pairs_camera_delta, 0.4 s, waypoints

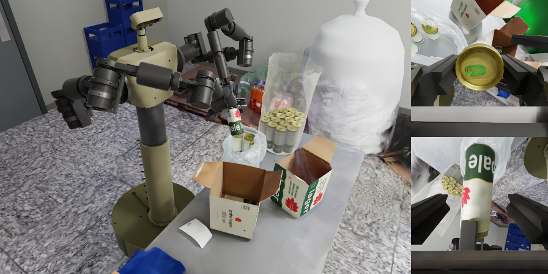R 103 -94 1164, 30 25 92, -93 30 23, 76. L 107 -138 1203, 26 96 9, -4 11 -99, 54. Camera 982, 0 -83 -56

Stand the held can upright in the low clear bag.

R: position x=+0 y=+1 z=+0 rotation rx=+0.0 ry=-0.7 rz=+0.1 grip=+1 | L: position x=+42 y=+33 z=+130 rotation rx=+24.0 ry=-16.4 rz=+10.7 grip=-14
